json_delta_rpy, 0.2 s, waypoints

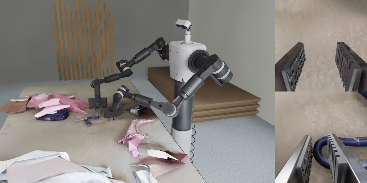R 682 -139 31, 11 56 -82, 98 -19 1, 16. L 619 32 70, 3 -57 -82, -100 -5 0, 34. Camera 985 1618 874, -32 -88 -34, -94 34 0

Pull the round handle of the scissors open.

{"right": {"position": {"x": 0.1, "y": -0.1, "z": -2.9}, "rotation": {"roll": 0.0, "pitch": -0.1, "yaw": 0.3}, "grip": 0.00}, "left": {"position": {"x": 0.0, "y": 0.0, "z": -0.1}}}
